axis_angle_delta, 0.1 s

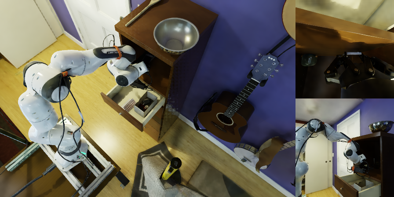R 685 25 244, 78 27 -56, -33 94 -1, 53. Camera 116 -532 1284, 33 31 -89, 68 -73 0

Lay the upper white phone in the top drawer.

position: -0.8 -0.2 1.0; rotation: 0.33 -0.94 0.09 0.6; gripper: 1.3
